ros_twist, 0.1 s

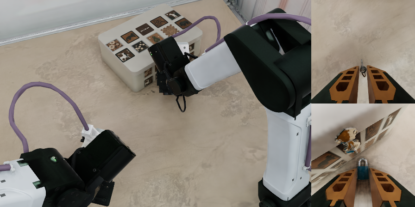R 426 -253 13, 64 -23 -73, -32 -95 1, 22. L 195 24 72, 51 -10 -85, -48 -86 -19, 13. Camera -120 -12 697, 57 -19 -80, -33 -94 -1

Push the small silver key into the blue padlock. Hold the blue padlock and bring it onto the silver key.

right_twist: {linear: {x: -0.058, y: -0.015, z: 0.010}, angular: {x: -0.04, y: 0.01, z: -0.80}}
right_gripper: {position: 0.012}
left_twist: {linear: {x: 0.000, y: 0.000, z: 0.000}, angular: {x: 0.00, y: 0.00, z: 0.00}}
left_gripper: {position: 0.006}
